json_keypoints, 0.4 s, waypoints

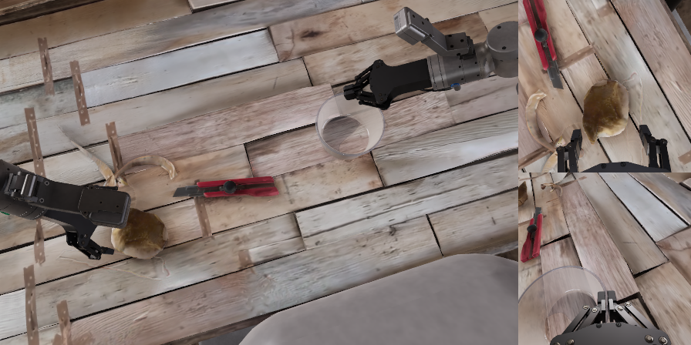R 461 -192 61, 20 86 -46, 94 -30 -14, 3. L 327 243 97, -18 -39 -91, -91 41 0, 72. Camera 130 64 814, 29 -8 -95, -27 -96 0
{"right": {"points": [436.5, -295.3, 116.1, 450.1, -188.2, 62.5, 472.0, -195.2, 59.3]}, "left": {"points": [348.6, 289.5, 205.8, 285.7, 262.1, 97.2, 369.2, 224.2, 97.1]}}

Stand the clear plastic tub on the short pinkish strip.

{"right": {"points": [434.1, -296.6, 124.4, 424.5, -182.3, 74.0, 492.6, -203.9, 63.8]}, "left": {"points": [348.9, 289.3, 206.3, 285.4, 263.1, 97.6, 369.3, 224.2, 97.3]}}
